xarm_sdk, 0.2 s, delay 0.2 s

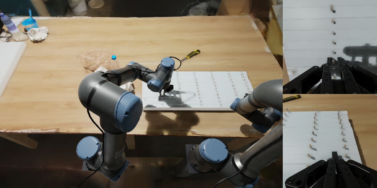R 404 -666 58, 70 1 -71, 1 -100 0, 0. L 409 -89 63, 1 0 -100, 1 -100 0, 20. Camera -191 29 1043, 52 2 -86, 2 -100 -1
right.set_servo_cartesian([404.2, -665.6, 57.6, -179.8, -44.8, 0.4])
right.set_gripper_position(0)
left.set_servo_cartesian([409.1, -88.6, 63.5, -179.7, -0.5, 0.4])
left.set_gripper_position(190)

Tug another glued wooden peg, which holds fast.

right.set_servo_cartesian([416.3, -665.3, 58.8, -179.9, -45.0, 0.6])
left.set_servo_cartesian([419.1, -87.7, 60.7, -179.7, -0.3, 0.4])
left.set_gripper_position(198)
